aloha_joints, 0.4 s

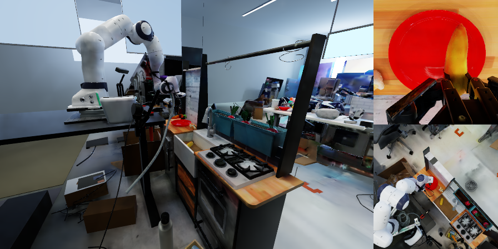R joints 22 54 -5 -113 3 178 14, 580 155 176, 20 1 -98, -3 100 0, 24. Camera 147 -1038 488, 37 88 -29, 92 -39 0
[0.378, 0.950, -0.095, -1.977, 0.050, 3.113, 0.241, 0.28]

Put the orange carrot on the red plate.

[0.366, 1.029, -0.091, -1.909, 0.050, 3.123, 0.241, 0.00]
